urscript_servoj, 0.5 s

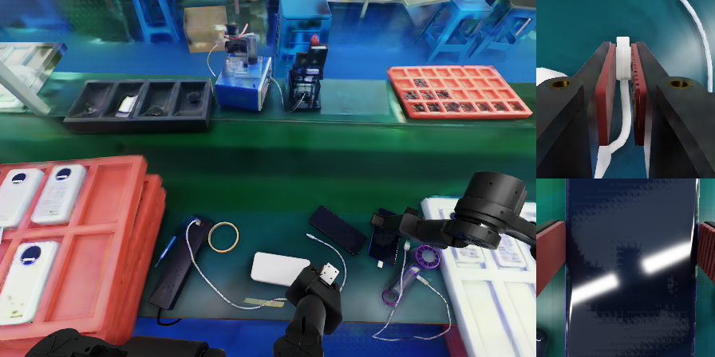R joints -26 64 39 -74 46 91 85, 591 -207 10, 33 -16 -93, -42 -91 1, 74. L joints 29 80 -30 -95 -36 80 -54, 465 9 36, 38 -32 -87, -65 -76 0, 9. Camera 373 161 681, 50 -2 -87, -1 -100 1
servoj([-0.4562, 1.1218, 0.6828, -1.2975, 0.7978, 1.5892, 1.4759]) # right
rq_move(35) # right
servoj([0.5038, 1.3984, -0.5219, -1.6587, -0.6277, 1.4004, -0.9498]) # left
rq_move(228) # left

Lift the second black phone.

servoj([-0.4138, 1.1332, 0.6940, -1.2825, 0.8100, 1.6367, 1.4808]) # right
rq_move(82) # right
servoj([0.4994, 1.3985, -0.5248, -1.6558, -0.6328, 1.4013, -0.9466]) # left
rq_move(255) # left
